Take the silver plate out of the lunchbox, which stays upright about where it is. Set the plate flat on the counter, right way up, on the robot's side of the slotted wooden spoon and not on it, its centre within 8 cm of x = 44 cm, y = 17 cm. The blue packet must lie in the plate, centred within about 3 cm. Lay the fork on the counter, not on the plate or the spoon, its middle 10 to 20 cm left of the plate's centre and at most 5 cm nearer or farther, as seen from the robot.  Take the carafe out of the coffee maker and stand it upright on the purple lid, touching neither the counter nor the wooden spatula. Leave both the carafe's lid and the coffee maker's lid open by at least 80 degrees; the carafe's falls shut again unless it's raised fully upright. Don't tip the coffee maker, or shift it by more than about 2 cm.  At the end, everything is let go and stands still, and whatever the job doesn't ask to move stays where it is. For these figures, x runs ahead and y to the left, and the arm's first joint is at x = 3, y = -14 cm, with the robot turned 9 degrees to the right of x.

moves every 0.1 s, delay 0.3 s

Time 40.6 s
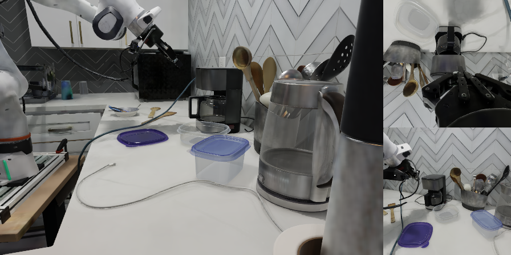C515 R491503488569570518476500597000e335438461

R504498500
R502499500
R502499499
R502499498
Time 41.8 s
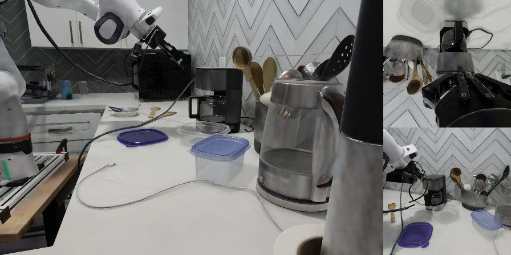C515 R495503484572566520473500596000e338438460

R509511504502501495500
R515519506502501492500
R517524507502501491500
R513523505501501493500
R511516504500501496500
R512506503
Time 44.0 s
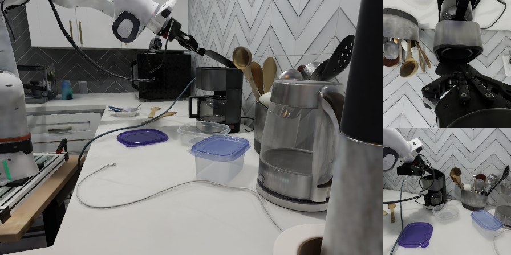C515 R513489490580555522474500597000e351440465

R561492513501502501500
R558496512
R549499509502501500500
R541499506
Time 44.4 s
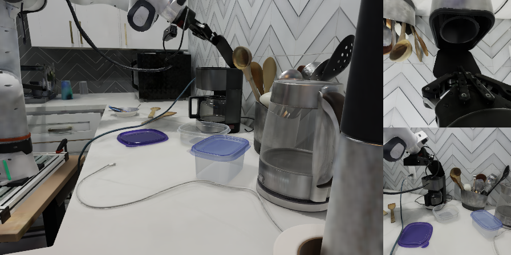C515 R527481494581555521474502596000e361443471

R527500502
R516499499
R508499498
R503498497
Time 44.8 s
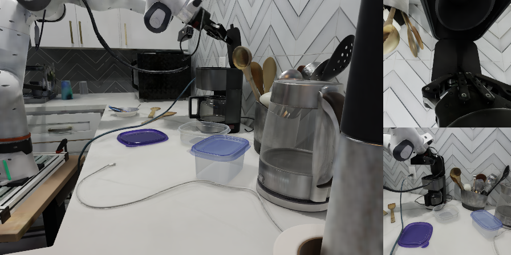C515 R540480498582553520475501597000e372449477

R501499497
R500499497
R500500497
hold
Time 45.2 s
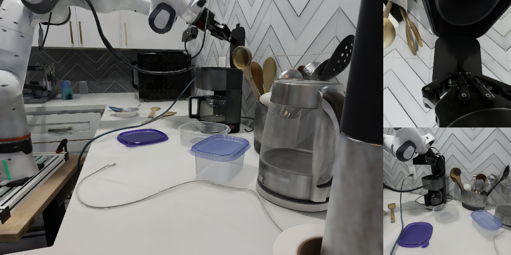C515 R543480498582553520475502597000e376451479

hold
hold
hold
hold
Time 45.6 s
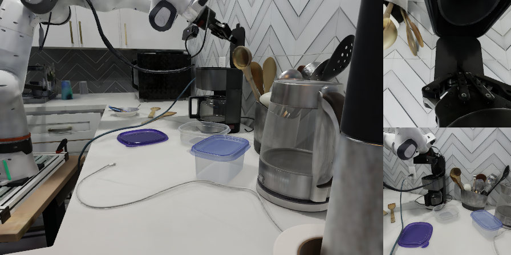C515 R543480497581554521475500597000e376451478

hold
hold
hold
R493502498
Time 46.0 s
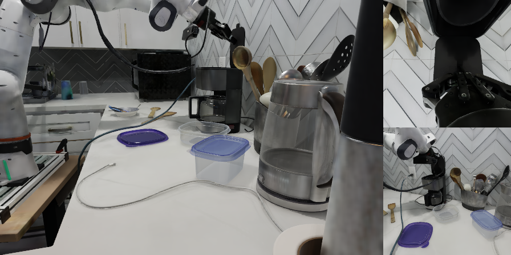C515 R543480498581555521475500597000e375450478

R487504496499500501500
R470508492499500504500
R453511488498500506500
R429515482497500509500
R410518479498501511500
R396524477498501514514
R388529478499500516506
R387536479499500518518
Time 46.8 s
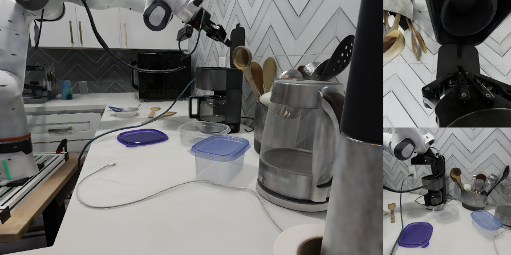C515 R535483494579558519475502597000e369447475

R390541481499500518510
R410552488499501517525
R430562494498502515516
R458575501498504512524
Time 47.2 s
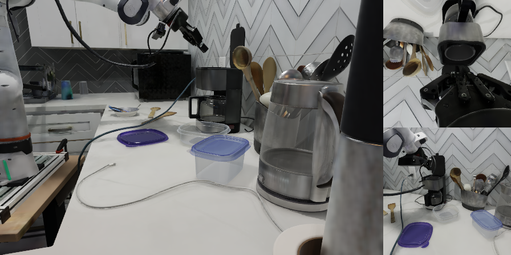C515 R510489487569570516475502597013e351440464

R479584506498506510518
R493579507498506507516
R503569507498506504508
R507550504498505502508
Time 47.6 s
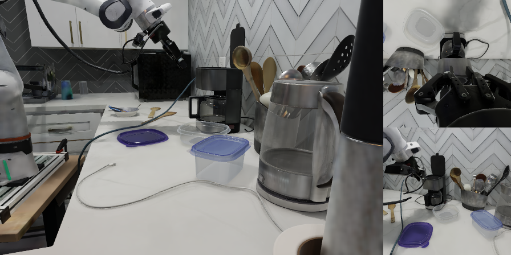C515 R492506485557581515476499597040e341439458

R506534503499504501500
R504517502499503499500
R502506501500503498500
R501500501501503497500
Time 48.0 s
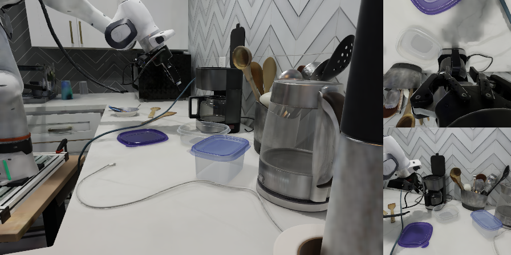C515 R491526487551585511479500598053e347439462

R501499501501502497500
R501500501500502498500
hold
hold
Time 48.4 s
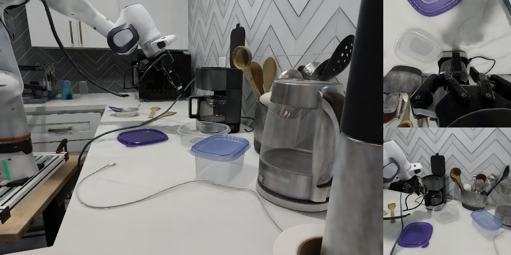C515 R492529487551586510481500598053e350440464

hold
R499502499
R498502499
R499501499
